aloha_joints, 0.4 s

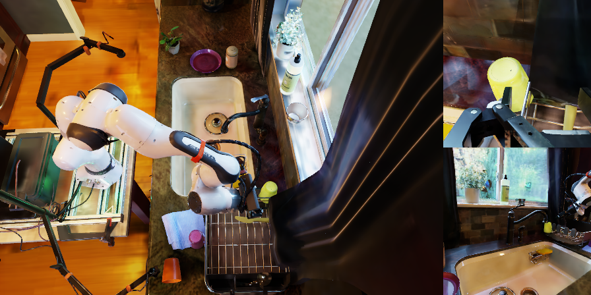R joints -21 21 0 -109 79 152 81, 710 -223 187, 74 20 -64, 21 -98 -7, 74. Camera 522 -549 1284, 3 45 -89, 100 -3 2
[-0.368, 0.359, 0.001, -1.910, 1.372, 2.648, 1.413, 0.83]

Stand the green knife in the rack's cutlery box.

[-0.196, 0.348, -0.187, -1.957, 0.841, 2.739, 2.060, 0.82]
